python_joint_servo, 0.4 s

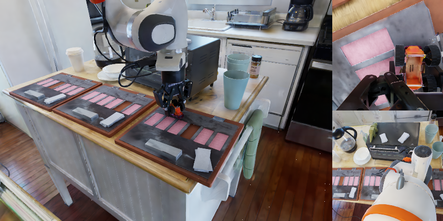R joints -42 28 16 -121 -14 147 98, 520 -255 38, 0 -1 -100, 92 -40 1, 53. Camera 1 -567 410, 71 47 -52, 54 -84 -3
arm.servo_j([-0.739, 0.492, 0.279, -2.109, -0.252, 2.562, 1.704])
arm.gripper.move(0.053)

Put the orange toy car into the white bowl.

arm.servo_j([-0.739, 0.498, 0.282, -2.105, -0.249, 2.558, 1.703])
arm.gripper.move(0.013)
